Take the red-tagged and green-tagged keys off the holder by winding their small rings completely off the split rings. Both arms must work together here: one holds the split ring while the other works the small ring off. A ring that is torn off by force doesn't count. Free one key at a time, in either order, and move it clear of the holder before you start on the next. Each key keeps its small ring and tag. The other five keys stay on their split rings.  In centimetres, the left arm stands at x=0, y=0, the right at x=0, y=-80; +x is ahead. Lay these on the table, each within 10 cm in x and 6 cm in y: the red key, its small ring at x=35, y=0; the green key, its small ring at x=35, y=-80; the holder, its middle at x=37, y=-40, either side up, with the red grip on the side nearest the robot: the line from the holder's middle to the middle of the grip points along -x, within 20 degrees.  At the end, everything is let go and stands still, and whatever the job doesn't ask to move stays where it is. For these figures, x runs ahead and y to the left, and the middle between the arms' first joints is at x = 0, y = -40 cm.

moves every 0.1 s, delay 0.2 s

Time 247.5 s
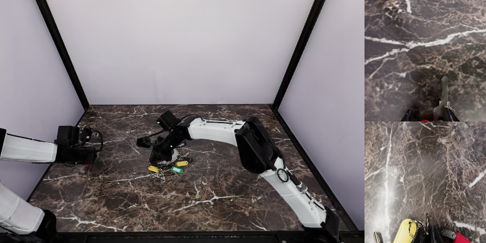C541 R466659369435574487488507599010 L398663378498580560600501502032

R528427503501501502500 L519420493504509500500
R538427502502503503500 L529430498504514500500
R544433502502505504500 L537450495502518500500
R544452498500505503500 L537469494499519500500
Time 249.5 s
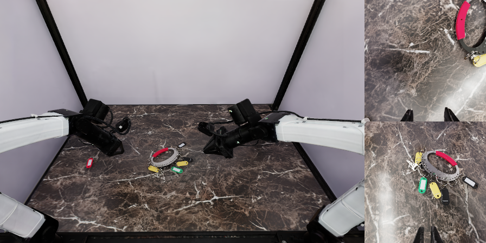C541 R522630358427567513519502598010 L437642369530590532576497436032

R541504493502512506500 L539486509508523495500
R540506491502511505500 L537487509508522495500
R541507489501510505500 L537488508508523495500
R540508488501509506500 L536488507508523495500
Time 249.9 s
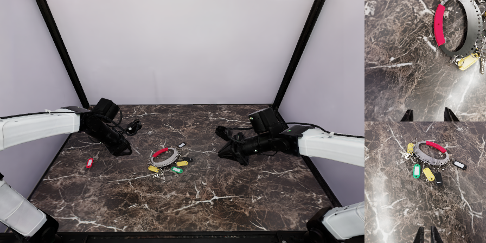C541 R535632356427564523531500595010 L445643370535590525564496423032

R539509487500507506500 L536487507508523495500
R525508489499504505500 L538489507508525494500
R510505492499500503500 L540491506507528494500
R500506492498498502500 L540493504507531494500
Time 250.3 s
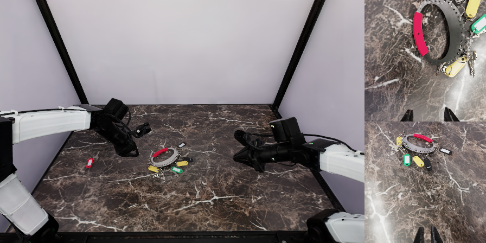C541 R548633354428561533542499591010 L453645370538591517549496413032

R499508493497498501500 L539494503507531494500
R500508493497498501500 L530491502507525494500
R500508493497498501500 L528490502507523494500
R500507494497498501500 L525489502507522494500
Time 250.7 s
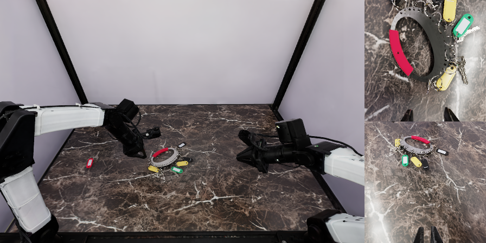C541 R550633353427559535542499591010 L461648370541591506527495404032

R501505496 L526490503507521493500
R501502499 L523490503506518493500
R501502500 L521490503506516493500
L520488504506516493500
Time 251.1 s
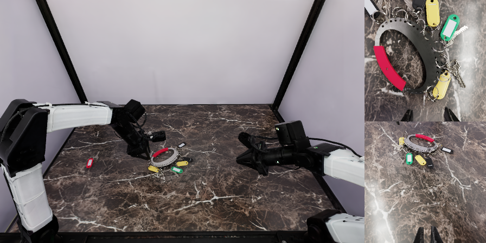C541 R549634352426559532540501591010 L465650369541591500511495401032

L522488504506516493500
L522489503505517493500
L521490502505516493500
L518489502505512493500
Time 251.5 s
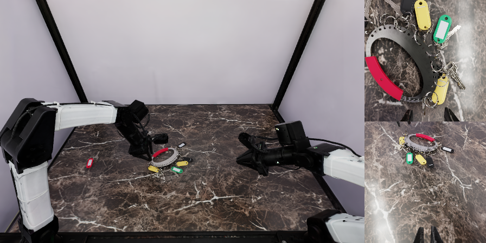C541 R550635351426560531540502591010 L467651369541591495500495400032

L515487502505509493500
L514486503505506492500
L514485505505505492500
L515485506505505492500
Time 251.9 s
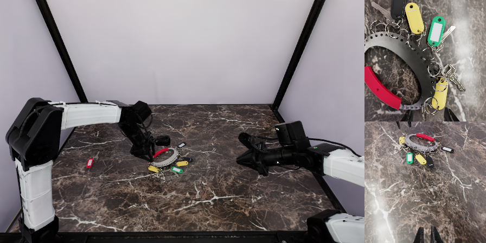C541 R550635351426560531540502591010 L469652368540591492492494400032

L515485506505505492500
L513487505505504493500
L509490503504503495500
L506493503503501497500
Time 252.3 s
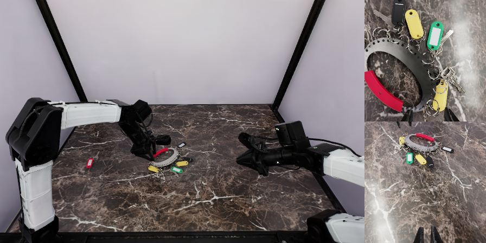C541 R550635351426560531540502591010 L470651369543590491489496401032

L504494504503500498500
L502495504503499498500
L501495503
L500495502
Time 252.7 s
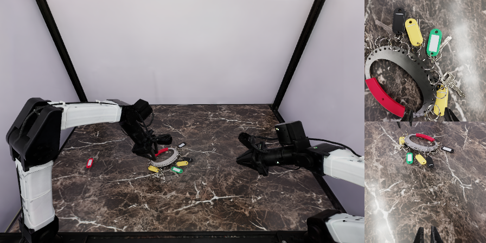C541 R550635351426560531540502591010 L472650369545589492487497401032

L499496500
L498497499
L498499498
L498502498
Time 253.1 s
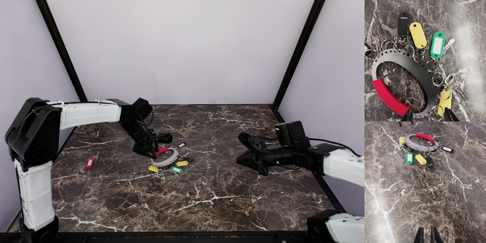C541 R550635351426560531540502591010 L473649370546588494487500401032

L498504498
L497505498
L498504498
L498503499
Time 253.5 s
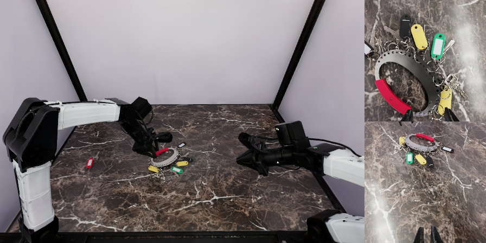C541 R550635351426560531540502591010 L473648370547588495487501401032

L499502500
hold
hold
hold
L499499496505506502494
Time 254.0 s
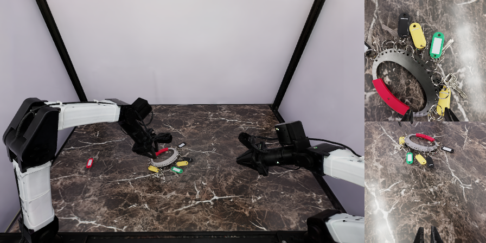C541 R550635351426560531540502591010 L472648369546588494487500401032

L499496491510511504494
L499493488515516505488
L499489488520520505488
L499487493523521505488
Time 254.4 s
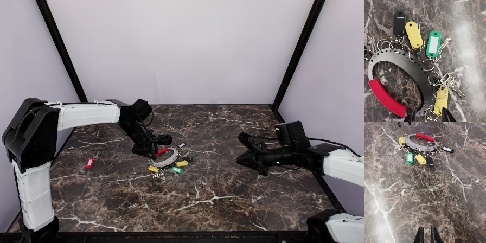C541 R550635351426560531540502591010 L472649367545589494484501401025

L498490496524521505491
L498493498524521506495
L499496498524521506500
L500496500524522506500
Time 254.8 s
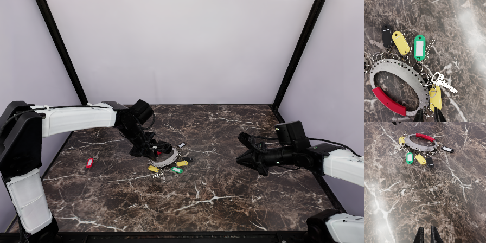C541 R550635351426560531540502591010 L473645362542591501466516407009

L500496501525522506500
L501497502525522506500
L502498503525521506500
L504500504525521506500
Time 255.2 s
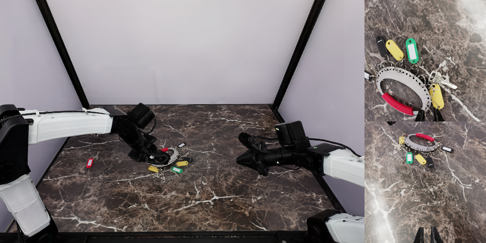C541 R550635351426560531540502591010 L473645359539592509448530420008

L505501506525521506500
L507505509526521506500
L509508511526521505500
L513514515524519504500
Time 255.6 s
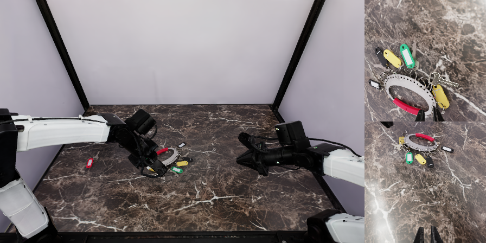C541 R550635352426560531540502591010 L474646357538591518433540438008

L515517517521516503500
L516517519519513503500
L515519519514508503500
L511522517510505503500
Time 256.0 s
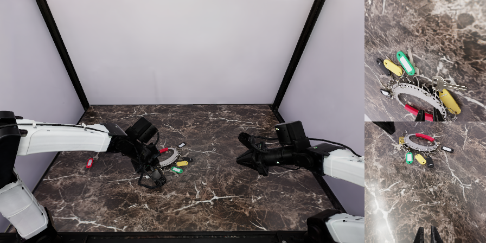C541 R550635352426560531540502591010 L477650357539588527423547458008

L509519515507503503500
L507516513506502503500
L505515511505502503500
L505514511505501503500
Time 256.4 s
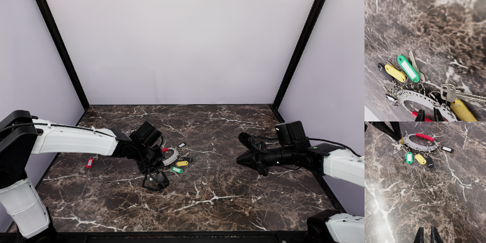C541 R550635352426560531540502591010 L480654360540586530421549465008

L505514510505501503500
L505515510504501503500
L504512509504501503500
L503510508504501503500
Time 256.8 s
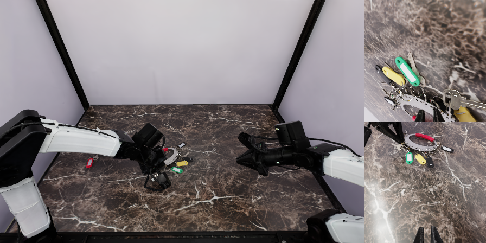C541 R550635352426560531540502591010 L481656362540586531420550466008

L502506507504501502500
L502505507504501502500
L501506506504501503500
L501506506503501503500
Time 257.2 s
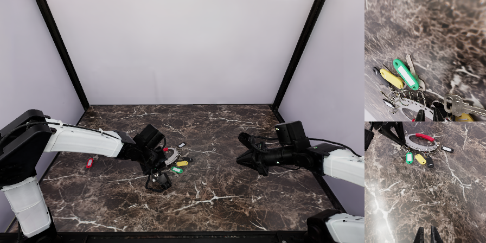C541 R550635352426560531540502591010 L482658362540586531420550466008

L500506505503501503500
L501504504
L501499504
L501499503
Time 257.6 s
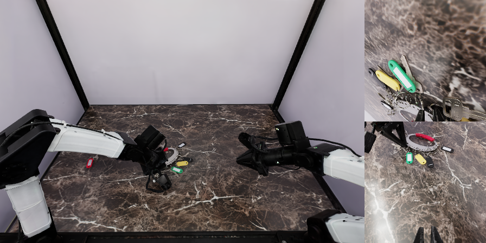C541 R550635352426560531540502591010 L482659363539586532419549467008

L500499502
L501499501
hold
hold
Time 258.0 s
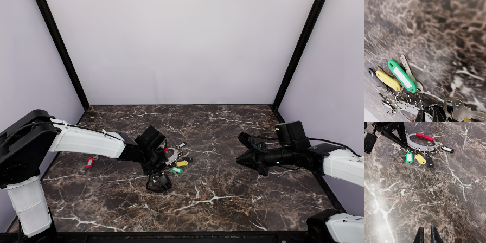C541 R550635352426560531540502591010 L482660363539586533419549469008

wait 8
L502499502501503499500
L504499504502505499500
L505499506503507498500
L505500506503506498500
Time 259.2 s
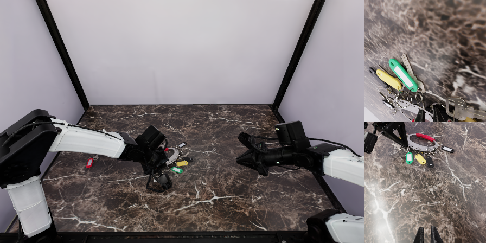C541 R550635352426560531540502591010 L482659364538586534418549469008

L506501505502505498500
L505501503501503498500
L504500502500502498500
L503500502500502498500
